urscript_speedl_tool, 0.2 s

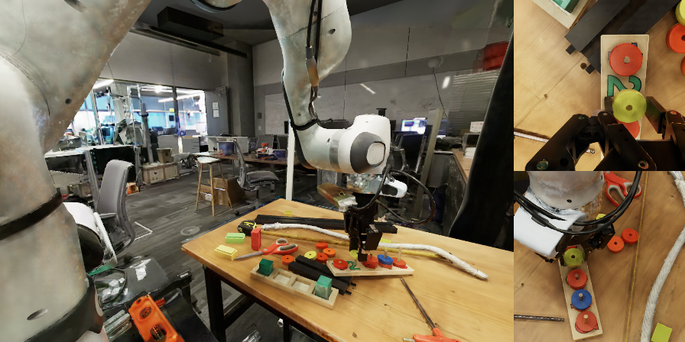R 253 337 525, -6 100 -4, -9 4 100, 36. Camera 398, -1 21 98, 100 3 0

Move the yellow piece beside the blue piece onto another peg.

speedl(in_tool([0.005, 0.000, -0.001, 0.00, 0.00, 0.00]), a=5)
rq_move(254)
